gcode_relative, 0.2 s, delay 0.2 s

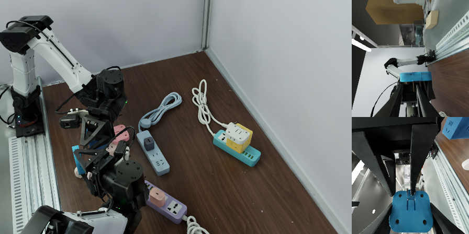R 143 -25 204, -58 82 -1, -4 -4 -100, 65. L 164 11 216, -64 -77 0, 2 -1 -100, 30. Camera 185 -572 896, 24 64 -73, 94 -35 0

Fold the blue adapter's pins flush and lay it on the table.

T1 G91 G1 X-0.1 Y0.0 Z-0.3 A0.0 B0.3 C-0.4 S23.6
T2 G91 G1 X1.2 Y0.7 Z0.2 A0.0 B-0.2 C0.0 S32.3
